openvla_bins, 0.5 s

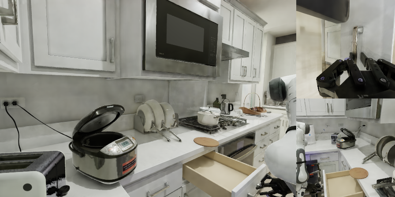R 628 518 805, -65 56 51, -38 -82 43, 24. Camera 431, 1 -100 -8

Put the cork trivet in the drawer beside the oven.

129 127 128 128 128 128 145
